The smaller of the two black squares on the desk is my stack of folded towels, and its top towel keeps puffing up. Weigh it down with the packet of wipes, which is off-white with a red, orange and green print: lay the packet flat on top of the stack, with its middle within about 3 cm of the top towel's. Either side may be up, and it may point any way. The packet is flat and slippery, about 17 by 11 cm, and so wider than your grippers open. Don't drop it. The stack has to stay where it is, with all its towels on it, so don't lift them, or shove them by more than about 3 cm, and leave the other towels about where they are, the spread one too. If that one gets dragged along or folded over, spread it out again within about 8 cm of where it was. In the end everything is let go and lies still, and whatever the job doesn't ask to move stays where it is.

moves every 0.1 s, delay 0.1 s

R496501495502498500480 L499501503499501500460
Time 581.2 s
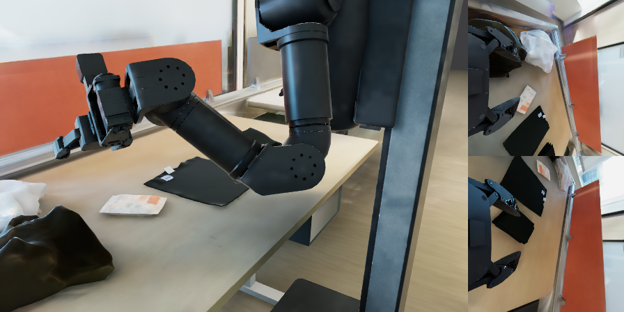C520 R540578634421560512518504598093e605569550 L419575453454557568583501556092e525565413

R493501491504497499480 L499503506499502499460
R491502488504496499483e516498491 L498504507499502499460
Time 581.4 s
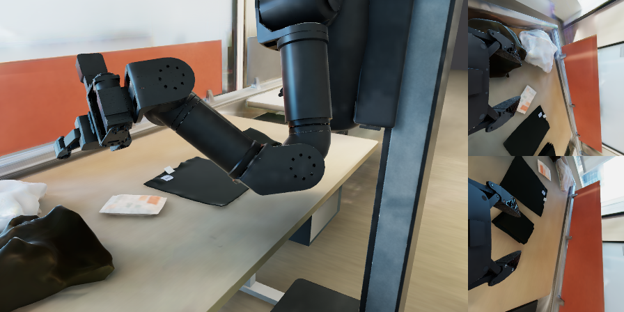C520 R539578633420559512517502599085e606569549 L419575454454557568584501555080e525565413

R491502488505496499493e522496493 L498504507499502499460
R493504487505496499500 L498503507498502499460
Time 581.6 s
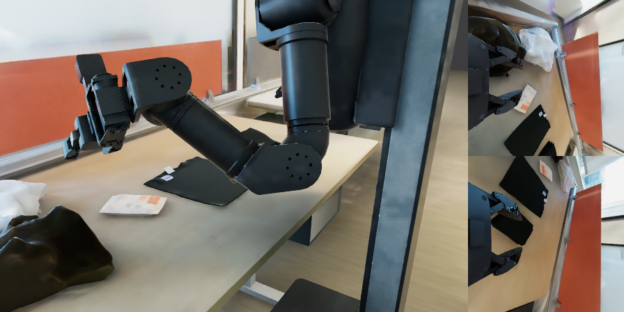C520 R537578631420559512514499599073e608568547 L419576455456558568584501554052e524565412

R491503486504495499500 L498503507498502499460e494496492
R494502491502497499500e518495498 L498502505499501500466e497496492
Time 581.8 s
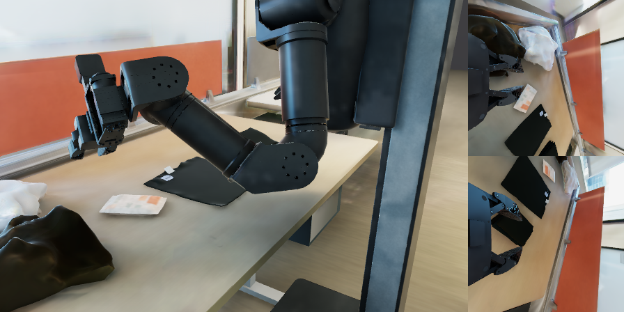C520 R536579628420559512511495599072e611568545 L419576456457559568585501553027e523564412

R494502492503497499500e523493499 L499504503499501499481
R494504489504496499500 L499505505499502499494
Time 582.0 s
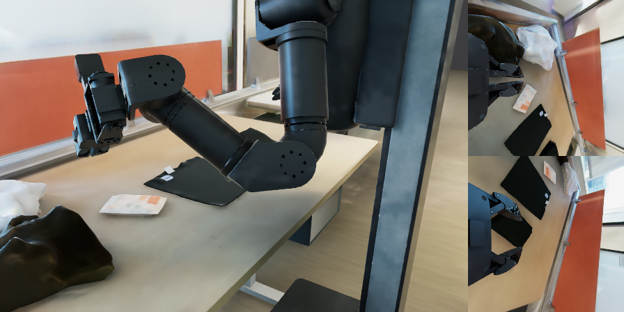C520 R534579627420559511509493599072e614567545 L418576457458560568585501552003e522564410

R491503487504496499500 L499505507499502499500
R491503487504496499500e518493497 L498504507499502499500
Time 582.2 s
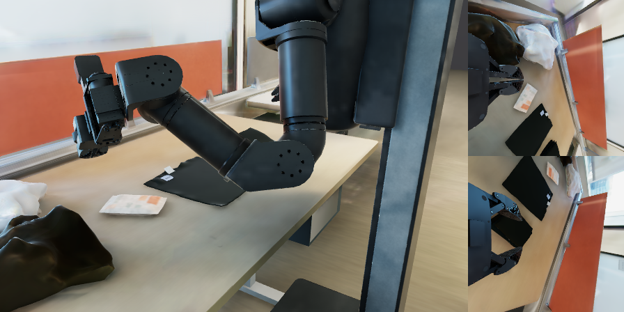C520 R533579625420559511506490599072e617566544 L418577458459560568586501551000e521563410

R491502488505495499500e523491499 L498504506498502499500
R493504487505495499500 L498504506498502499500
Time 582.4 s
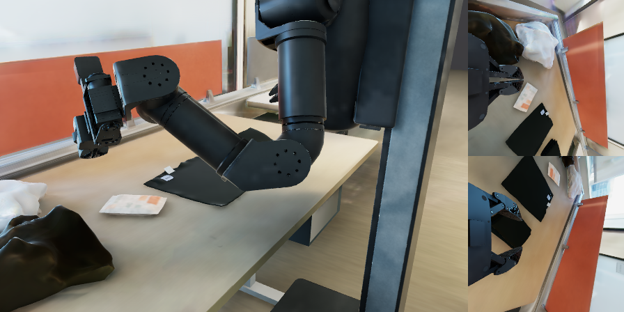C520 R531579623420559511504487599072e620565543 L418578460460561568587501550000e520563410

R494503491503497500500 L499503505
R494503490502497499500e516492502 L498503505499501500500
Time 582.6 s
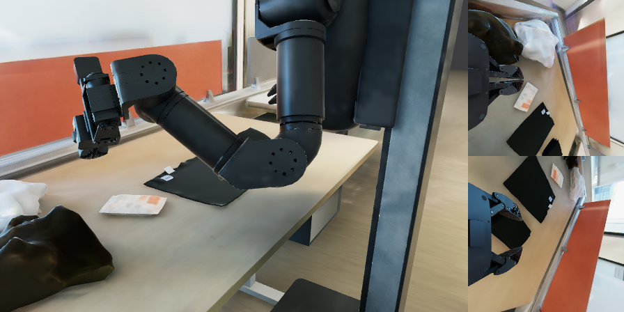C520 R529580620420559510500483599072e623564543 L418579461462562568588501548000e519563409

R493502490504496499500e521490504 L498504505499502499500
R492504486504495499500 L498504506499502499500
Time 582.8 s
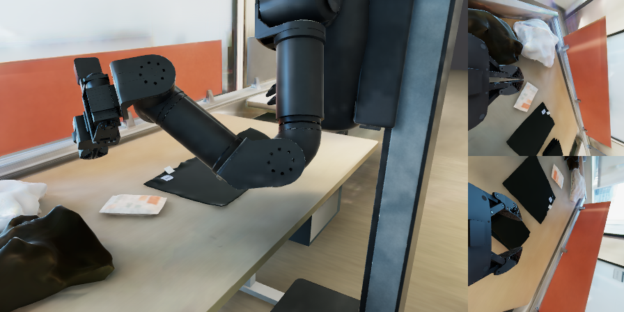C520 R528580619420559510499481598072e625563543 L417580462462563568588501548000e518563409

R491504486504496499500 L498504507498502499500
R491503487505496499500e514492502 L498504507
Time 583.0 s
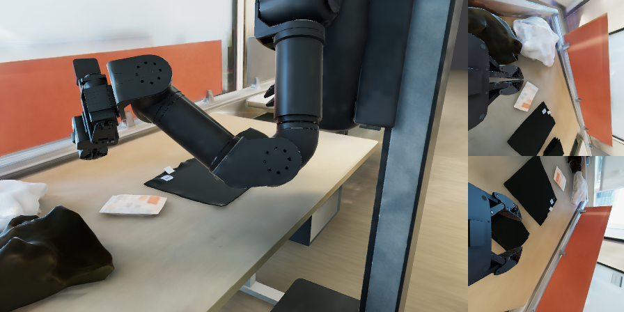C520 R526581616420559509495478598072e628561543 L417580463464564568589500546000e517562409

R491503487504495500500e516490505 L498504507499502500500
R495503490502496499500 L499503504
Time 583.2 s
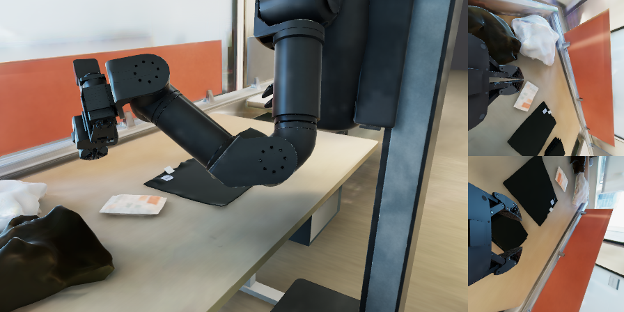C520 R524581614419558509493475596072e630560543 L417581465465564568589501545000e516562409

R495503491503497499500 L498503504499502499500
R492502490504497499500 L498504505
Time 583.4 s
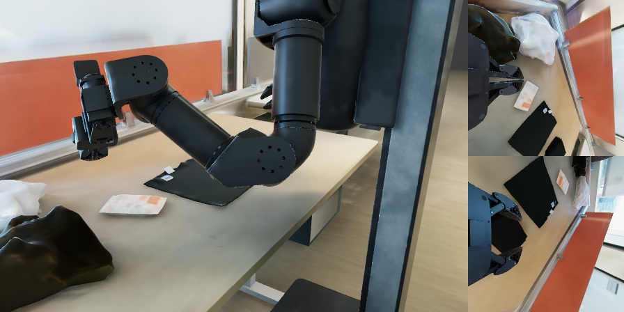C520 R523582612419559508490473596072e632559544 L417582465466565568590501544000e515562409

R491503488504496499500e511492505 L498505507498502499500
R491503488504495500500e512491507 L498505507
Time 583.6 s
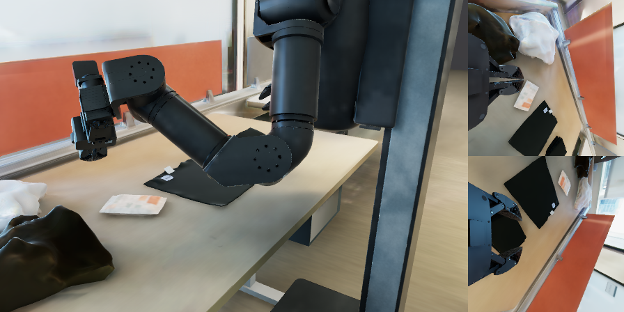C520 R521582610420559508488470595072e633558544 L416583467467566568590500543000e514562409

R492504486504495499500 L498504506498502500500
R492505487504496499500 L498505506
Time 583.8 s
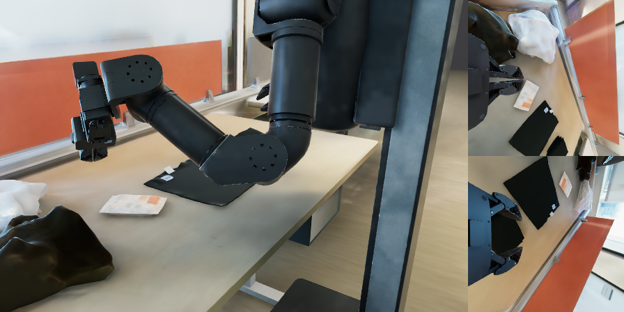C520 R519582608419559507485467593072e635557546 L416583468468567568591500542000e513561409

R493502490503496500500 L498503504499502500500
R493503491503496500500 L499503504
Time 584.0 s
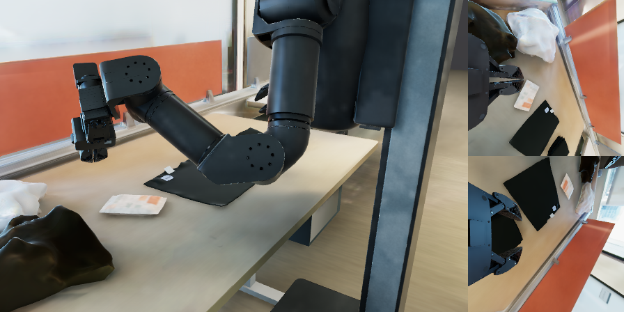C520 R518583605419559507482465592072e635556546 L416584469469567567591501541000e512561409

R492503490504496500500 L499504505499502499500
R492504488504496499500e506495506 L498505506
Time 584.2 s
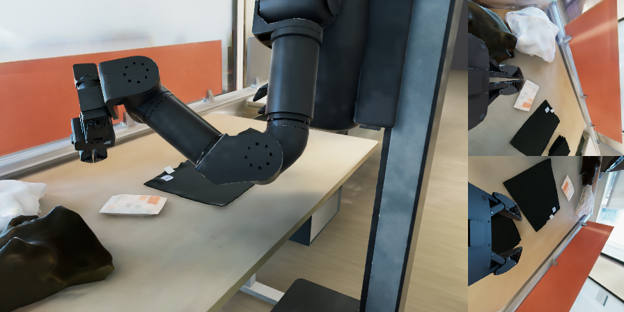C520 R516583604419558506480462590072e636556546 L416585470470568567592501540000e511561409

R492504488504496499500e505495507 L498505506498502499500
R491504487504495500500 L498505506
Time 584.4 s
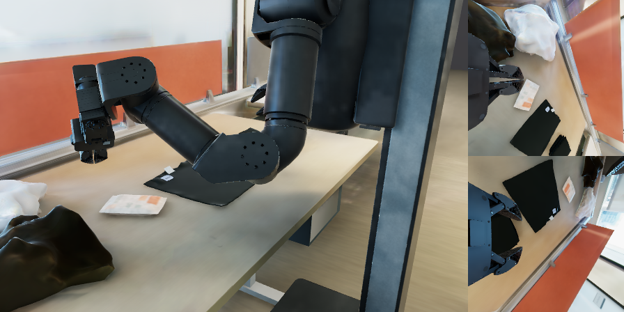C520 R515584602419559506477460589072e637555547 L415586471471568567592500539000e510561410

R491504487504495500500 L498504506499502500500
R494504491503497499500 L498504504
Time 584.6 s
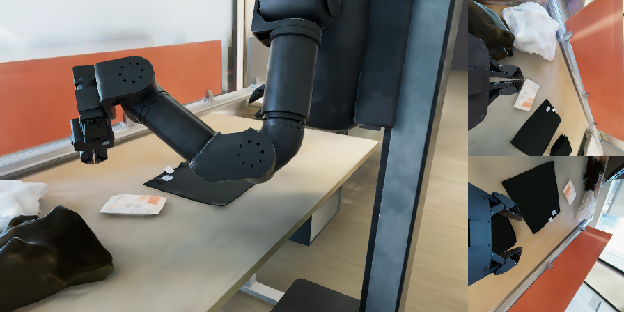C520 R513584599419558505474457587072e637555548 L415587472472569567593500538000e509560410

R493503490503497500500 L498504504499501499500
R491502489503496500500 L499504505498501499500
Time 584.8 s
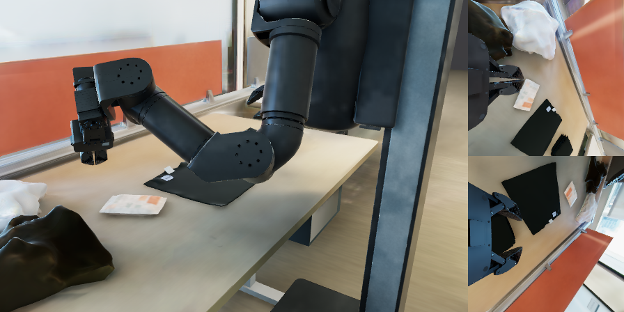C520 R511585597419558504472455585072e637555549 L415588473473569567593500537000e508560410

R491504487503495500500 L498504506498502500500
R491503488504495500500 L498505506
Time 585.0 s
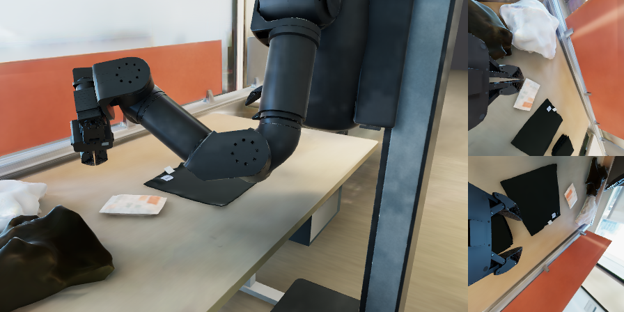C520 R510586595419558503470453583072e637555549 L415588474474570566593500536000e507560410

R491504488504496500500 L498505505499502499500
R490503489504496500500 L498505505
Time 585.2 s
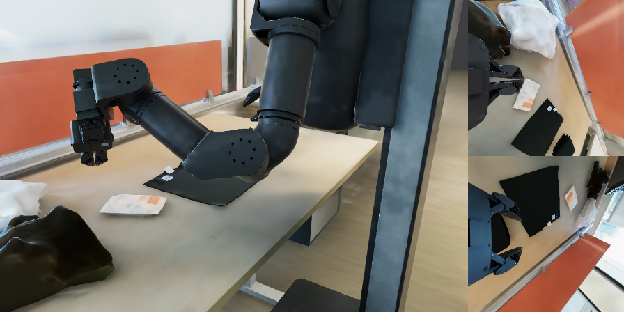C520 R508586592419558502467451581072e637554550 L414589475475571566594501535000e506560411

R492503490503496500500 L498504505499502500500
R492502490504496500500 L499504505
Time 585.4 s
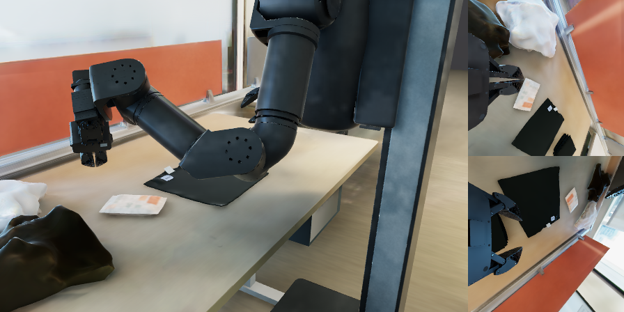C520 R506587590419558501465449579072e637554551 L414590476476571566594500534000e505560411

R492503489504496500500 L499504505498501500500
R490503488504495500500 L498505505498501499500
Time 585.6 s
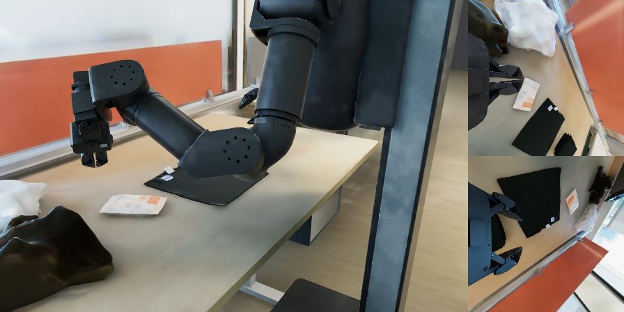C520 R505587588419558501463447576072e637554552 L414591477477572566594500533000e504560411

R490504489504496500500 L498505505499502499500
R490503488504496500500 L498505505499502500500
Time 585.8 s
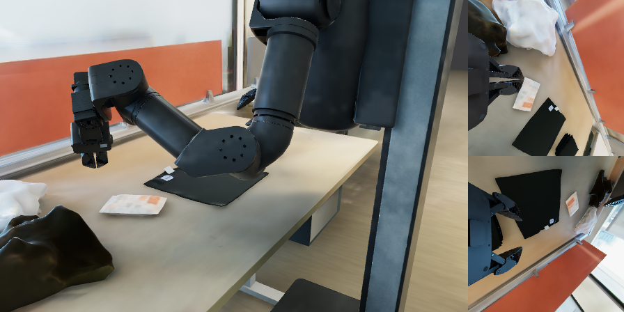C520 R503588586419558500460445573072e636555553 L413592479478573565595500532000e503559412

R491503487503495500500 L499505505
R492503489503496500500 L499505505499501500500
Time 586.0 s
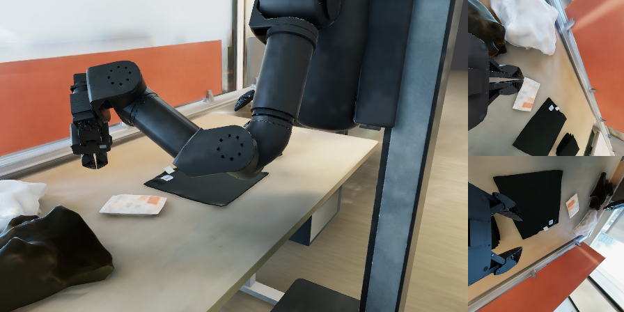C520 R501589583419558499458443571072e636555554 L413593480479573565595500531000e502559412

R492504491503496500500 L498505505498501499500
R491504489503496501500 L498505505498502499500
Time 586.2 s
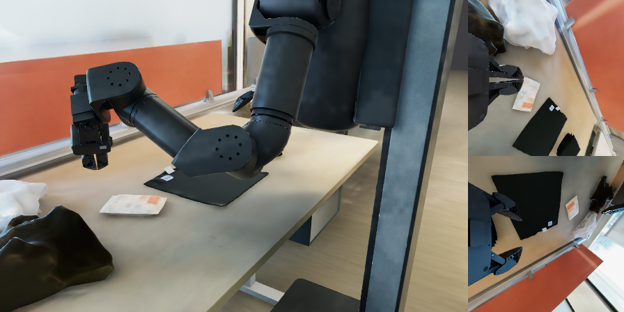C520 R499590581419558497455441568072e635555555 L413594481480574564595500530000e501559412

R490503489504496501500 L498504504
R491504488504495500500 L499505504499502500500
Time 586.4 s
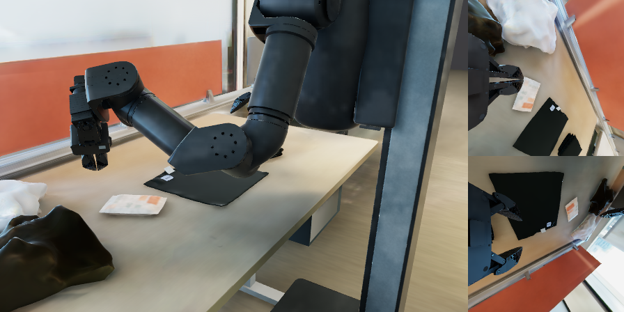C520 R498590579419558497455440566072e634555556 L413595481480574564596500529000e500559413

R490503488504495500500 L499505505
R490504489504496500500e493504501 L498505505499501500500
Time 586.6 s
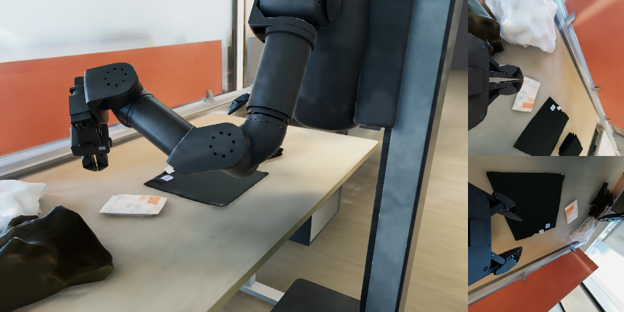C520 R496591577419558496452438562072e633556557 L413596482481575564596500528000e500559413

R490503488503496501500 L498505505499501499500
R495502492 L499503503
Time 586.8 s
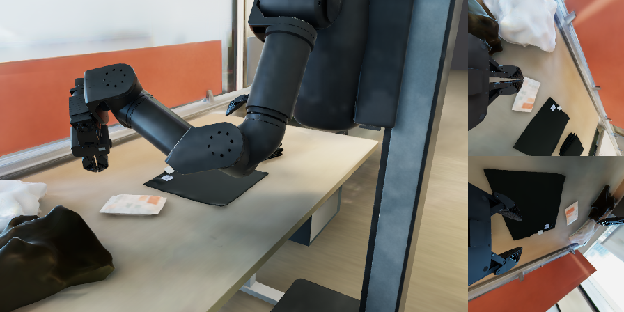C520 R494592575419558495451436559072e632556557 L412597483482575563596500527000e499559414

R495502494502498500500 L499503502499501500500
R492503491503496500500 L499504503
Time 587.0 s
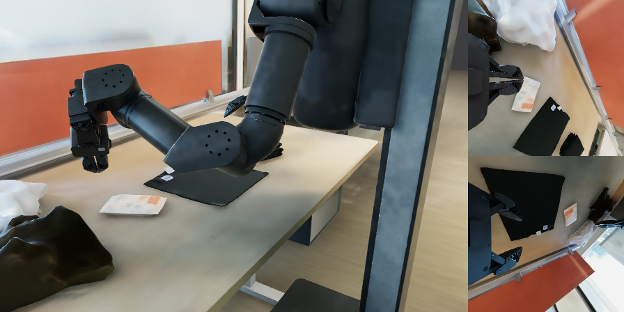C520 R493592573419558494450435558072e631557557 L412597484483576563596500526000e499558414

R490504488503495500500 L498505505498502500500
R491504489504496501500 L498505505
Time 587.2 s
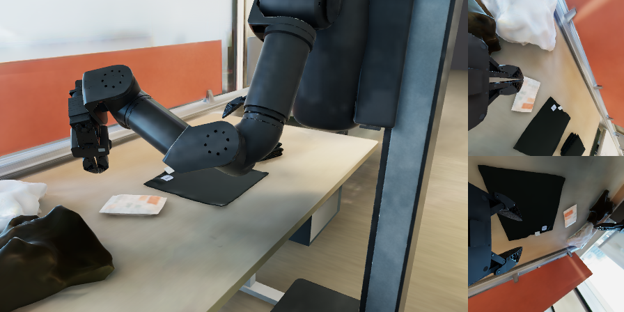C520 R491593571419558493448434555072e630557558 L412598485483576563597500526000e498558414

R491504488504496501500 L498504504
R491505488503496500500 L498505504499501500500
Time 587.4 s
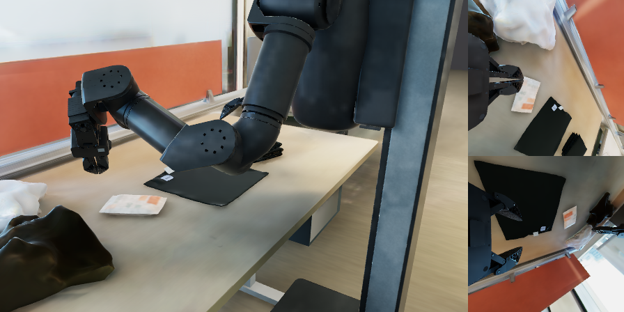C520 R489594569419558493447432551072e628558559 L412599486484577562597500525000e497558415

R490504489503496500500 L499505505499502500500
R493503492502497500500 L499504504
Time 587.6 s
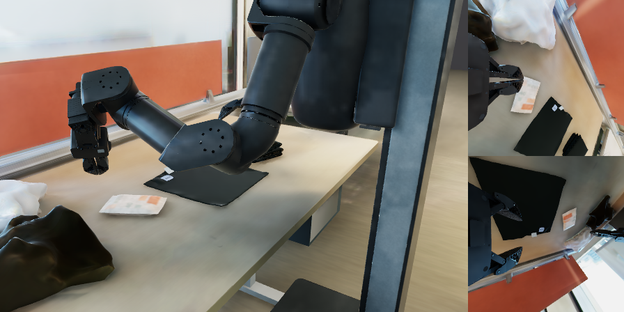C520 R488595566419558492446431548072e627559559 L412600487485577562597500524000e496558416

R494503491502496501500 L498504502499501500500
R492504490503496501500 L498504503
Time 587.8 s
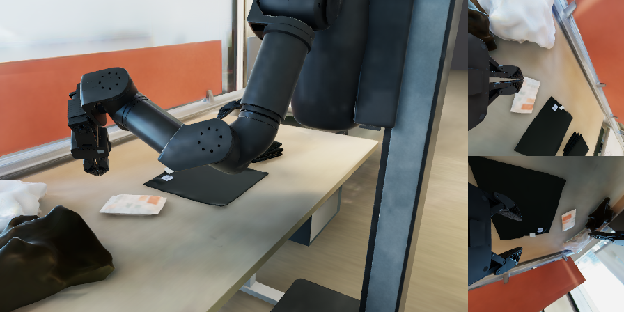C520 R486595565419558490445430546072e626559560 L411601488485577562597500523000e496558416

R491505489503496500500 L498505504499501499500
R490503488503496501500 L498505504498501499500
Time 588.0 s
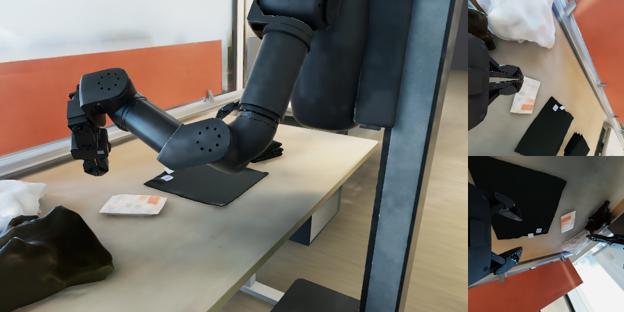C520 R485596563419558490444429543072e625560561 L411602488486578561598500522000e495558417

R491503488503496501500 L499505504
R491504488503496500500 L499504504499502500500
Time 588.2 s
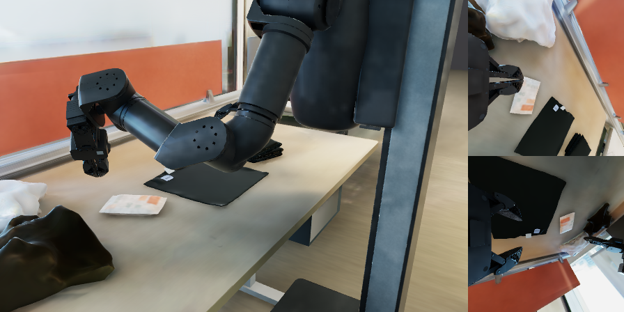C520 R483597560419557488443428540072e623560561 L411603489487578561598500521000e494557417

R490504488503496500500 L499505504
R492503490502496501500 L499504503
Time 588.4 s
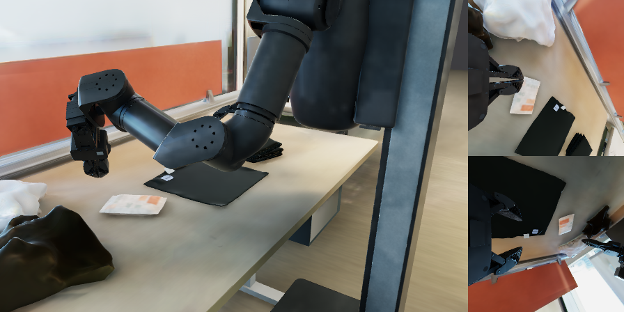C520 R481598558419558488442427537072e621561561 L411604490487579560598500520000e494557418

R492504490502496501500 L499504504499501500500
R492505490503496501500 L499505504
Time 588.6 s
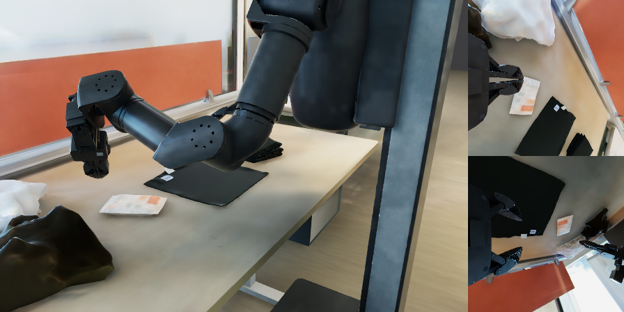C520 R479599555419557486442426533072e619562562 L411605491488579560598500519000e493557418

R491504489503496501500 L498505504499501500500
R491504489502496500500 L498505504499501500500
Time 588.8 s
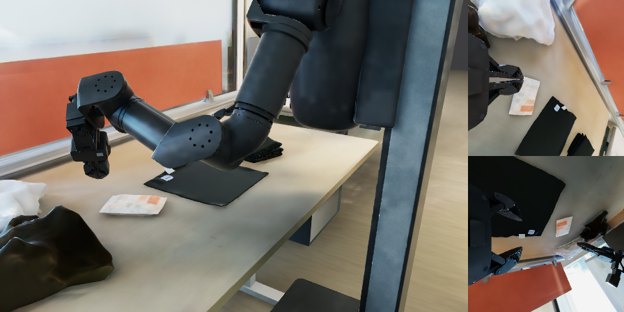C520 R478599554419557485441425531072e618562562 L410605491488579560598500519000e493557419

R490504489502496501500 L499505505499502500500
R490504488503496501500 L499505505
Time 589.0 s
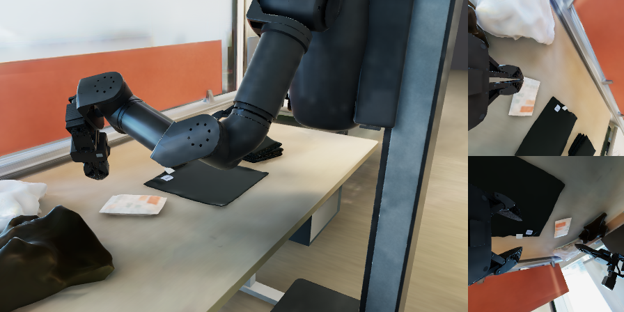C520 R476600552420557484441425528072e616563562 L410606492489580559598501518000e492557420

R491505488503496500500 L499505504499501499500
R492503489502497501500 L499505504
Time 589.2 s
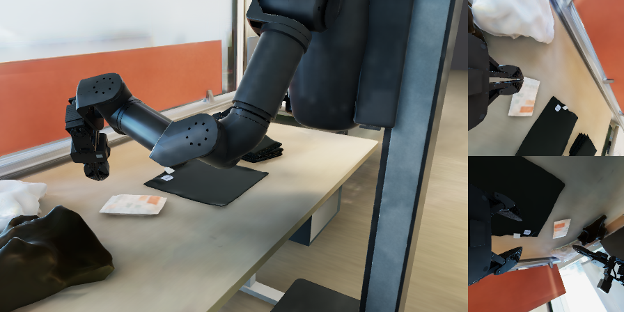C520 R475601549420557483440424525072e614563562 L410607493490580559599500517000e491557420

R492504491502497501500 L499505504499501500500
R491505489502496501500 L499505504498502500500
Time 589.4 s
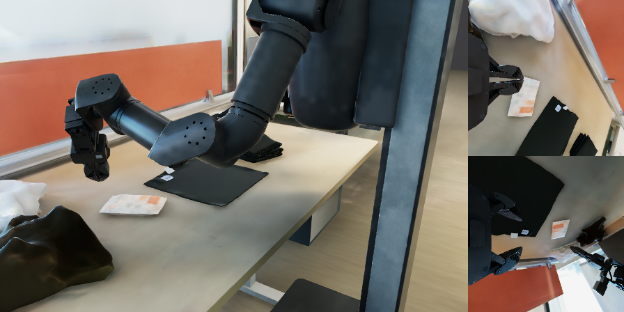C520 R473602547420557482440423522072e612564562 L410608494490581558599500516000e491557421

R490504489502496501500 L499505504
R491504489502496501500 L499505504
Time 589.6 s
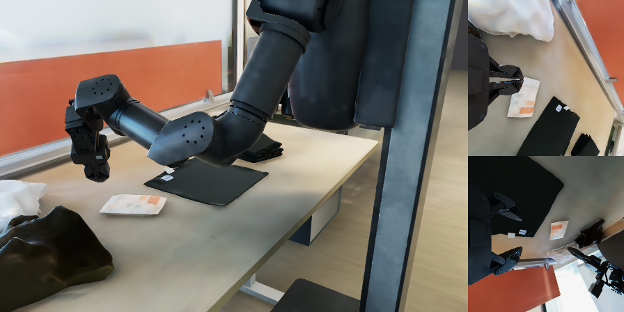C520 R471603545420557480440423520072e611564563 L410609495491581558599500515000e490557422

R491504489503496501500 L498505504499501500500
R491505489503497500500 L499505504
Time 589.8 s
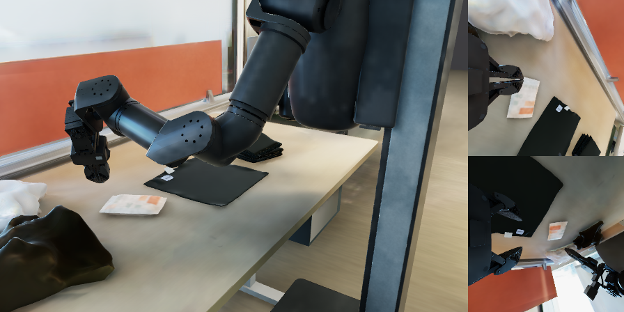C520 R470604543420557479440422517072e609565563 L409610495491582557599500515000e489556422

R490504488502496501500 L499505504499501500500
R492504490502496501500 L499505504
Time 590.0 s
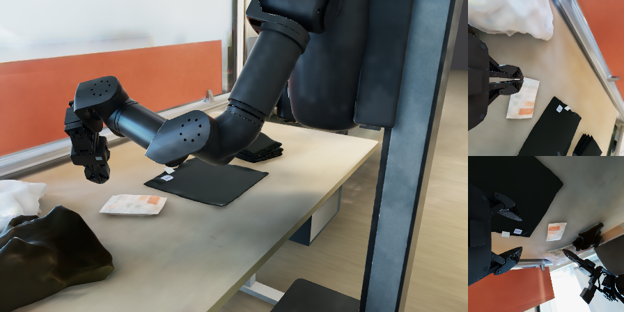C520 R468605540421557478440421514072e607565562 L409611496492582557599500514000e489556423

R492504492502497501500 L499504504499501500500
R491504489502497501500 L499505504
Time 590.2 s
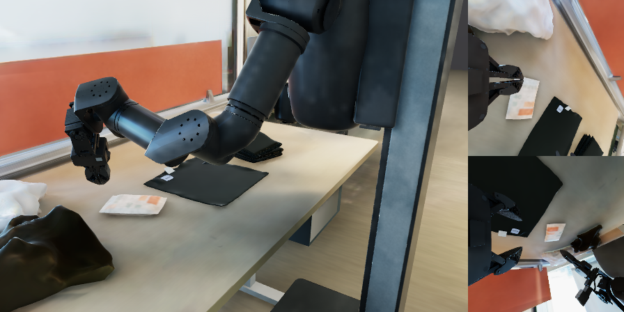C520 R466606539421557477440421511072e605566563 L409612497492582556599500513000e488556424

R491505488502497501500 L499505504499502500500
R491505488502496501500 L499505504
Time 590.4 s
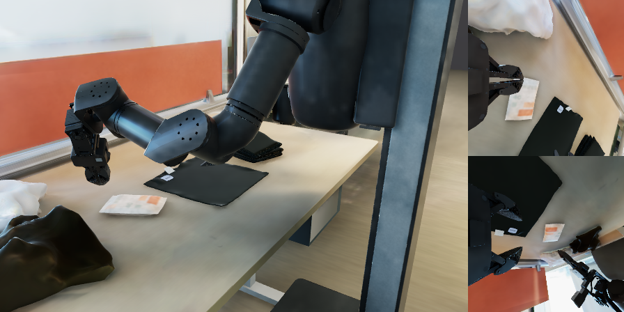C520 R465607536421557476440420509072e603566562 L409613498493583556599500512000e488556425

R491505489502496500500 L498505504
R490504490502497501500 L499506504499501500500
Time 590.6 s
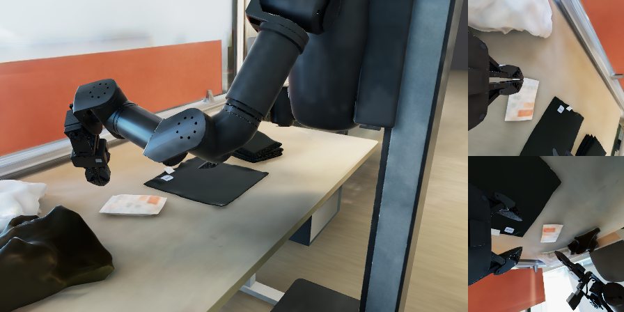C520 R463608534422557475440420506072e600566562 L409614498493583556599500511000e487556425

R491504488502496501500 L499506504
R493505489501497500500 L499504504499501500500
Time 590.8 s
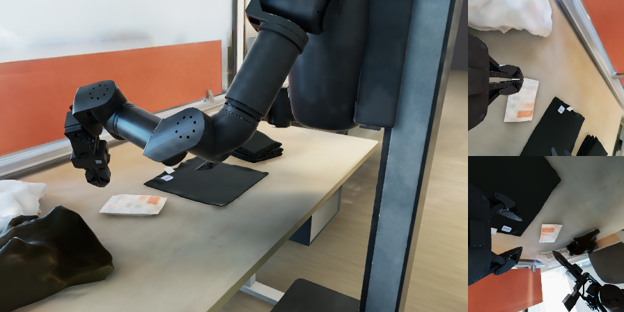C520 R461609532422557473440420503072e598567562 L408615499494583555599501511000e487556426

R492504491501497501500 L499504504499501500500
R491505490502497501500 L499505504499502500500
